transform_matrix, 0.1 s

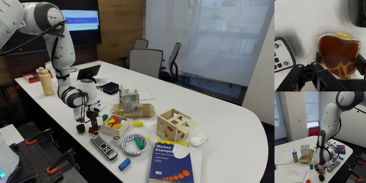R 470 113 8, 0 0 -100, 45 89 0, 62. Camera 34 -595 659, 70 57 -43, 63 -78 -1
matrix: -0.891 0.455 -0.001 0.470 0.455 0.891 0.003 0.113 0.002 0.003 -1.000 0.008; gripper: 0.062

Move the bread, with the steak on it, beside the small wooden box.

matrix: -0.890 0.456 0.000 0.470 0.456 0.890 0.003 0.113 0.002 0.003 -1.000 0.008; gripper: 0.021
